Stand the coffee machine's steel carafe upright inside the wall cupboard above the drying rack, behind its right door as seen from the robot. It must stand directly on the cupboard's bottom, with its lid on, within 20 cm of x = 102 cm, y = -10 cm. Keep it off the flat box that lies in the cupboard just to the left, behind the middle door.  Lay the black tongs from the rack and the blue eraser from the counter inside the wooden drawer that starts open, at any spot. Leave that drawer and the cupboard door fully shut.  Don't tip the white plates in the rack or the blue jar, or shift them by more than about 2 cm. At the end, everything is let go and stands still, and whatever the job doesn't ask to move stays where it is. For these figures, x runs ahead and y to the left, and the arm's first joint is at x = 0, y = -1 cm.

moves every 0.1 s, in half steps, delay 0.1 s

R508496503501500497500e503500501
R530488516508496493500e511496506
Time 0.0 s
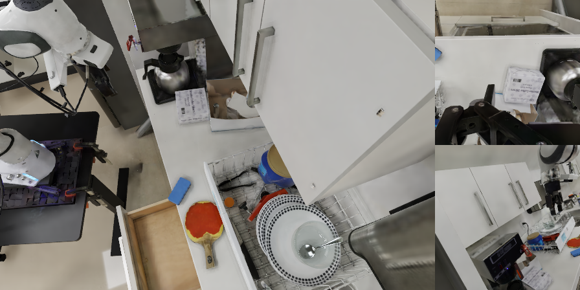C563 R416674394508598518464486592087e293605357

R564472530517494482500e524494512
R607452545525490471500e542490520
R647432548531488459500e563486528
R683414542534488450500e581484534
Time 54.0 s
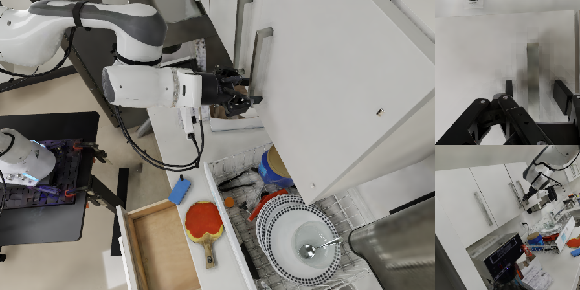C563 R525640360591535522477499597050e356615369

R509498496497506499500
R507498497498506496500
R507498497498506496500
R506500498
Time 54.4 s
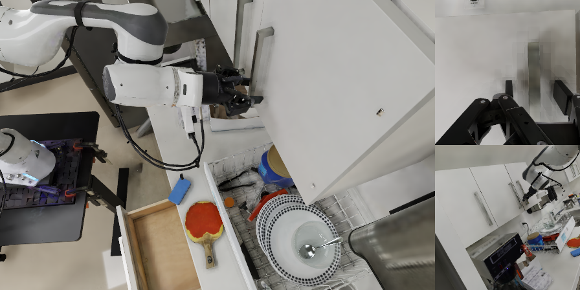C563 R526640359591535521478499598050e357616369

R504500500
hold
hold
hold
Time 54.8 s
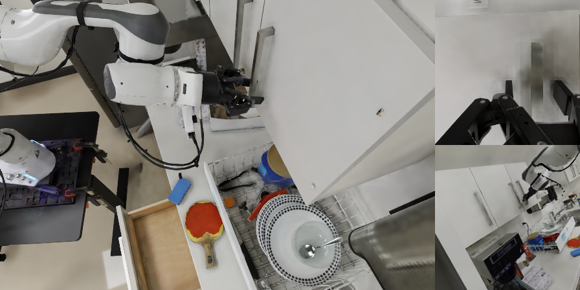C563 R526640359592535519480500598050e357616369

hold
R503500503
R503500503
R503500503
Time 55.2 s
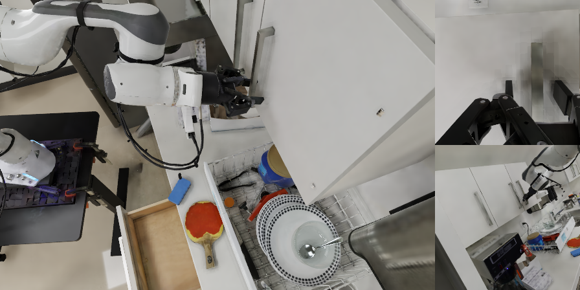C563 R526640359592535519480499598050e357616369

R502500504
R503500503
R475492497
R447482491498500501500
R436480491
R409500489497498510500
R392522488495496519500
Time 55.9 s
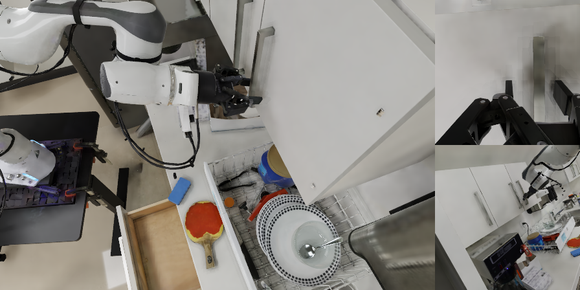C563 R523637358593534517482500598050e354614369

R379544484495498526500
R397542490498498522500
R403558490500496526500
R407574490499496529500
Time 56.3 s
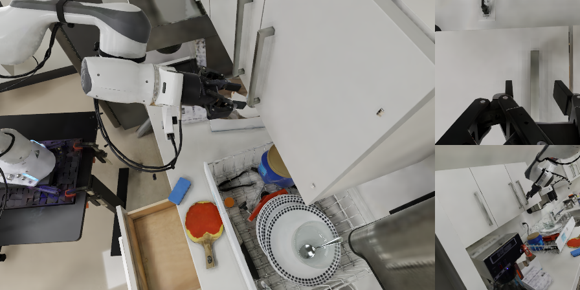C563 R513641355589542515482502598050e346610366

R408590486498496533500
R420576494501494530500
R430580492501492530500
R436586491500490532500
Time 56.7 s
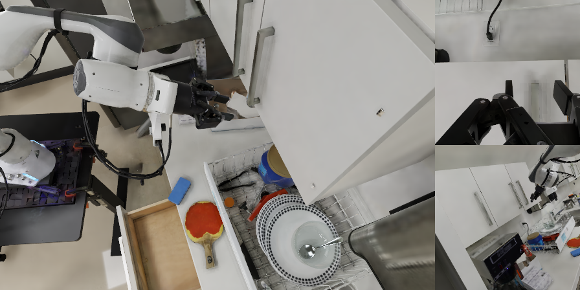C563 R507651352584553514483502598050e342608365

R440598485499488535500
R448580489500490528500
R462582485500490528500
R474590483499490530500
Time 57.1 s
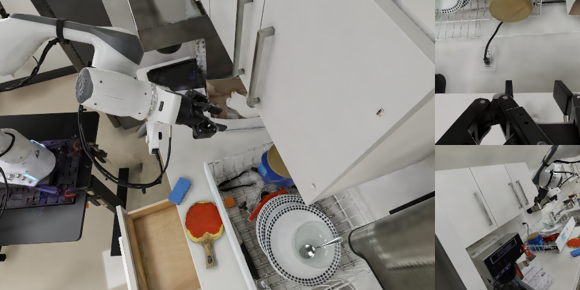C563 R502662351576563516479501598050e342608364

R484604476498488533500
R488584477500490526500
R498582475497490525500
R503584475497488525500
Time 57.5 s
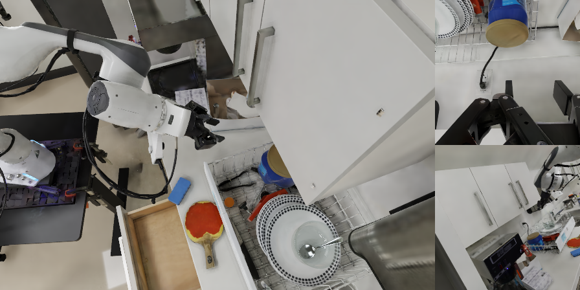C563 R502674349568572518475499597050e347610364

R506592472496486528500
R505574474496488523500
R506578472496486523500
R507582474497486525500
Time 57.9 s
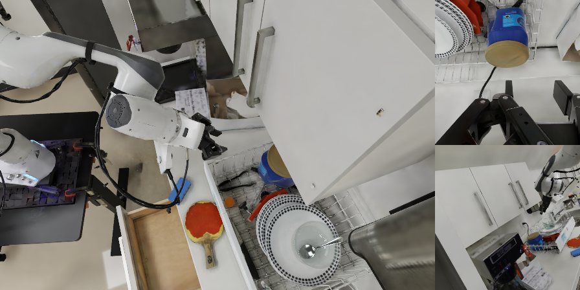C563 R504686346559578520472498596050e354614365

R506590472496484528500
R505572474496488523500
R507576474496488523500
R508580477497488525500
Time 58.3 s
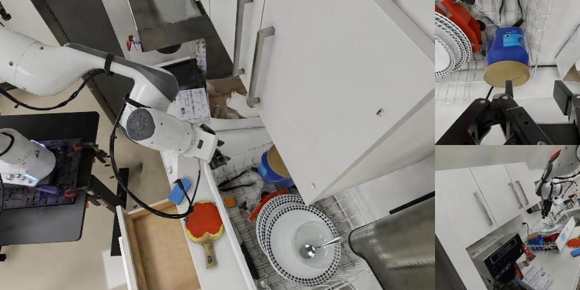C563 R506698344550584521468496594050e363620365

R507588475496488528500
R504570477496490523500
R507574480496492521500
R510578483496492523500
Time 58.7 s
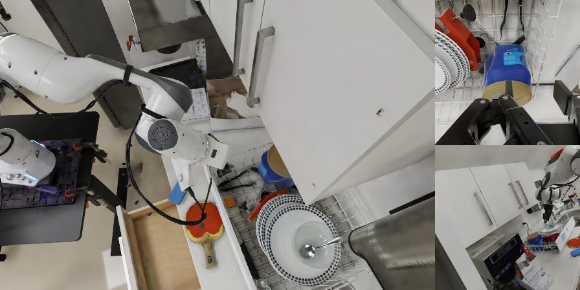C563 R508710342542588521464495593050e371627365

R511586485497492525500
R508568484497494520500
R512570487497496520500
R513572490497498520500
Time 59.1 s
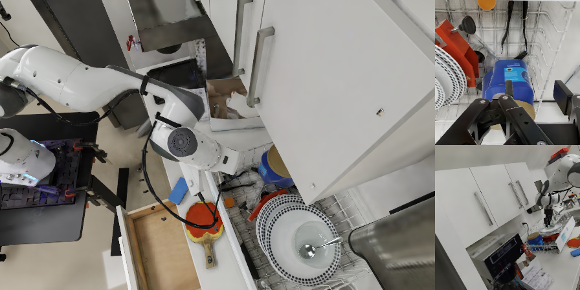C563 R511721342534592520461494592050e378636365

R512570493498500522500
R511566491497500520500
R509556490497500519500
R506544489498500516500
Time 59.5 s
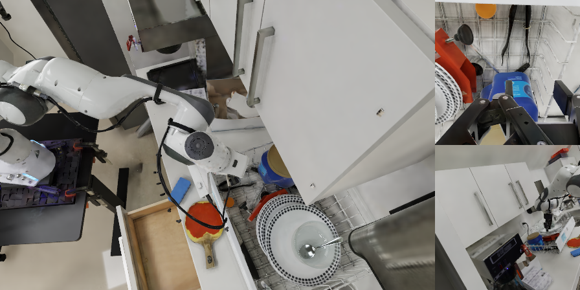C563 R514732343527594519461493592050e384645365

R502534488499502513500
R499526487499502513500
R495520487499502513500
R494516485501502513500
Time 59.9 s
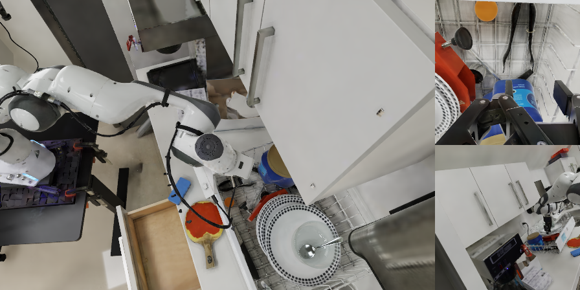C563 R517738344524595517461493592050e387651364

R492514486500502511500
R492514486500502511500
R490514487500502511500
R488508486500502511500
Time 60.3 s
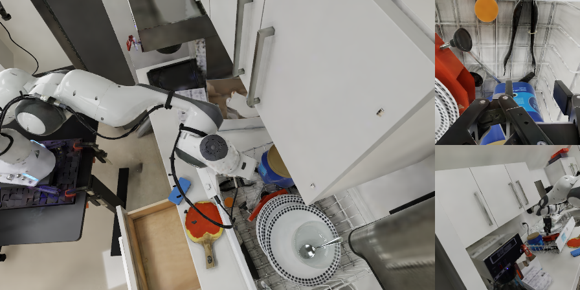C563 R518740344523596517461493592050e389655364

R485502484500502511500
R485498484501502508500
R482494483501502508500
R482494483501502508500
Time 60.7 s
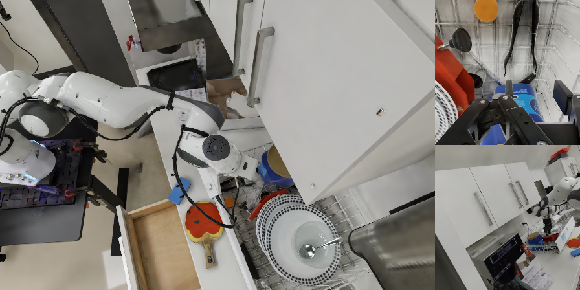C563 R518741344523596517461493592050e389656363

R481496484501502508500
R484496487501502508500
R489496494
R495496498
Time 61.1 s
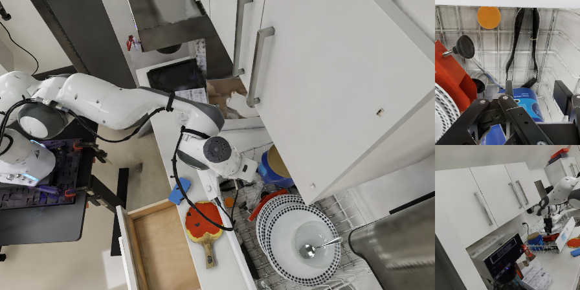C563 R516741342519597517462492592050e389656362

hold
R500500504
hold
hold
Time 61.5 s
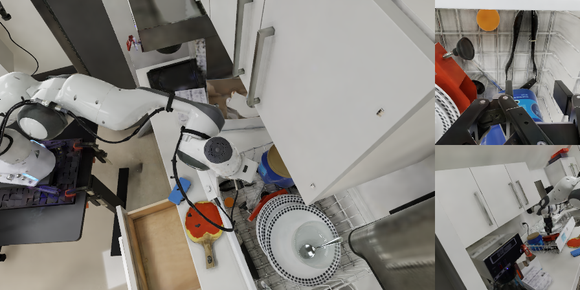C563 R516741342519597517462491592050e389657362

hold
hold
R504520500496504500476
R506540500493510499476
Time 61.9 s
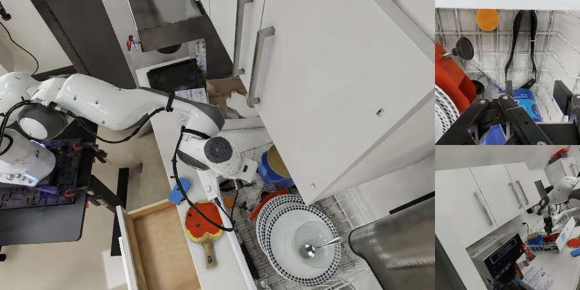C563 R516741342519597517463491592048e390657362

R513568501489514500479
R520590501484518498488
R521588498482518499500
R522590495483514496500
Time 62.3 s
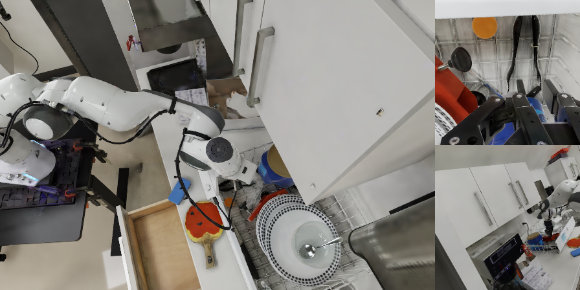C563 R516752343518598512470493595026e391662363

R523588493488508496500
R522582491490506496500
R521572489491504495500
R521560489493502494500
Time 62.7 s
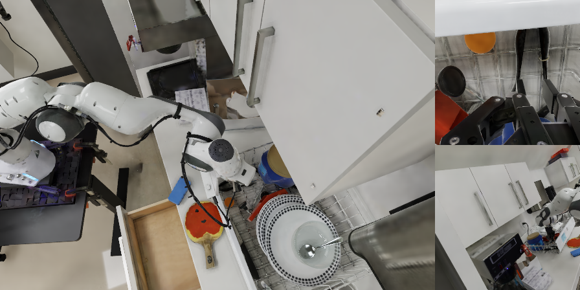C563 R517765344517598508473497596026e393669365

R521548489495502493500
R521534487497502493500
R519526488497502493500
R520522490497502493500
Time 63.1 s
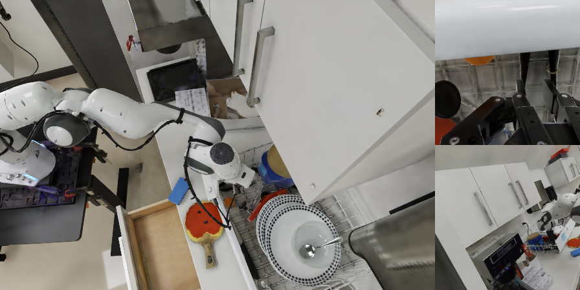C563 R517772343517598506474498596026e394675365

R519520492499502492500
R517514495500500494500
R517514493500500494500
R517516493500500494500
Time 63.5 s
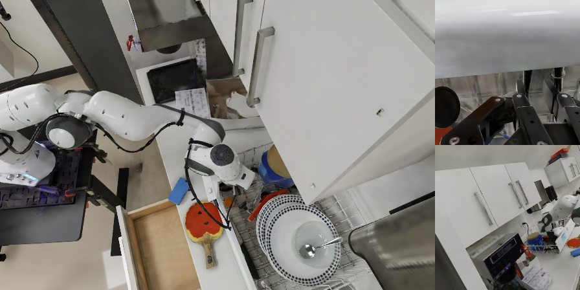C563 R518774343517598506474499596026e394677364

R515518494500502494500
R514518497500502494500
R514512497500502494500
R516506498501500493500
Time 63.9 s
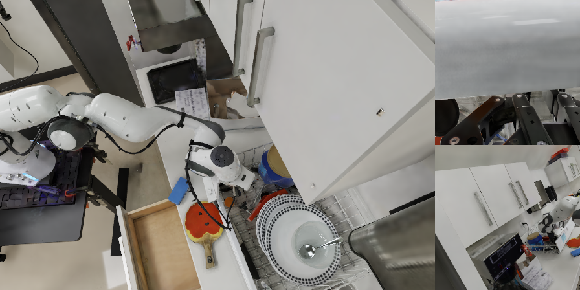C563 R518776343517598505474499596026e394679364

R516502496501500493500
R516500496501502493500
R514502497501502493500
R512502497
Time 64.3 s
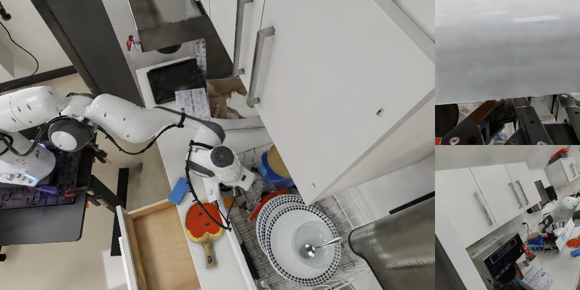C563 R519776343518598506474499597026e394680364

R508502499
R504502498
hold
hold
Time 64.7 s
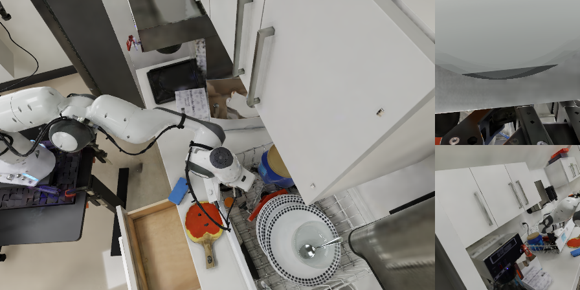C563 R520777343520598506475499597026e394680364

hold
R499498498498498501474
R499498498498498501474
R498500501498498501476
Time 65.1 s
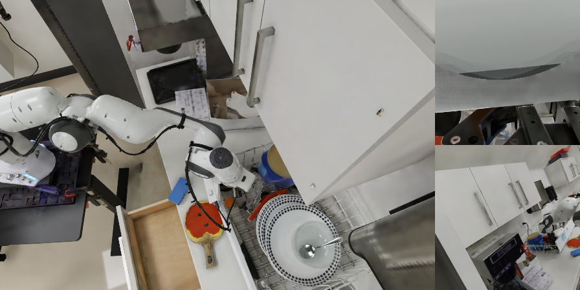C563 R520776342520598506475500597015e394680363

R498500501500498500486
R498502501500500500494
R498502501500500500495
R498502501500500500495
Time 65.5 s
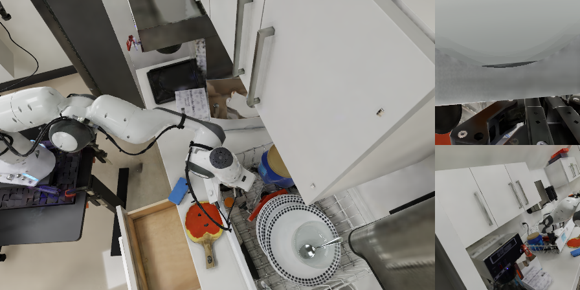C563 R520776342520598506474500597005e394680364

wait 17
R501478502
R506456504
R509418507
R512380508
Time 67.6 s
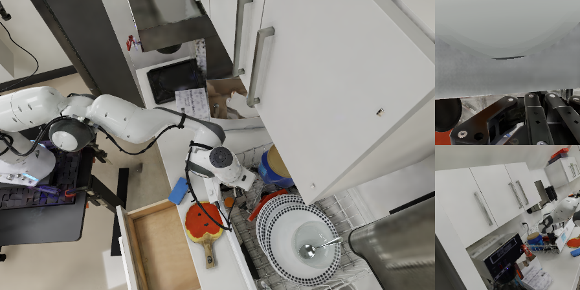C563 R521775342521598505473501596005e394678364

R507344508504502498495
R500322504505502496495
R485318500505504496495
R471320497507502497495
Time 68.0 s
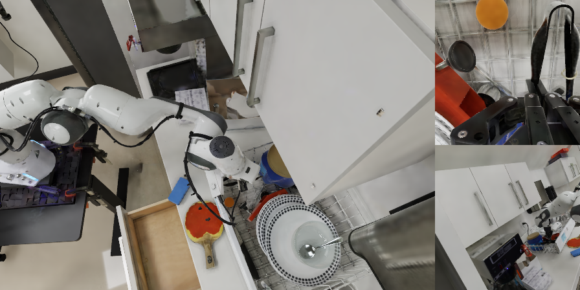C563 R525753342526596504474503597005e392668365

R444366479507500501495
R425412464506498504495
R411450450506498504495
R425472464505498502495
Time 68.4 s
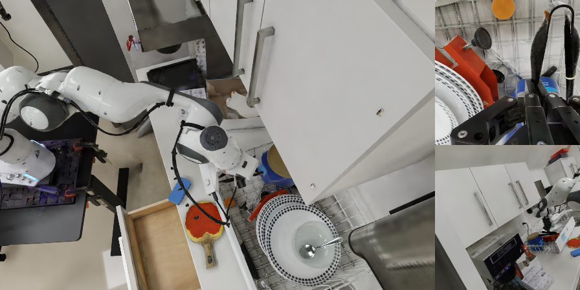C563 R518738336527596505474502597005e388653367

R429480464
R429482464
R426482456
R439478466
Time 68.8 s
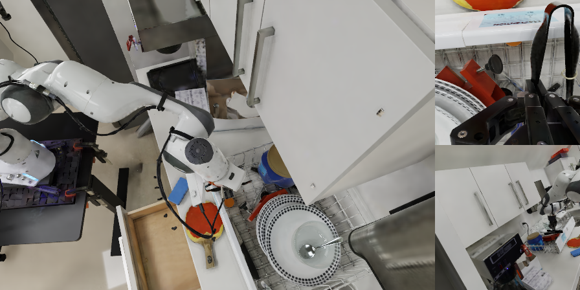C563 R508739329526596506475501597005e384645366

R437476463
R437474461
R432476454
R446474463
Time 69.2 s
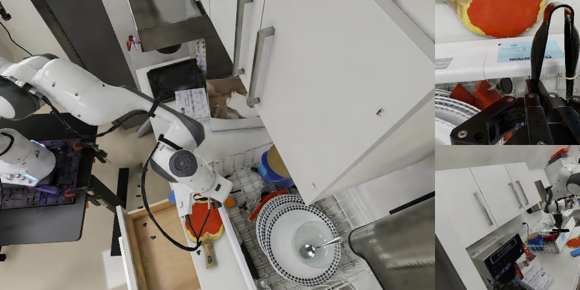C563 R498740321525597506475500597005e380638365

R446474462
R444474458
R439474449
R453474459
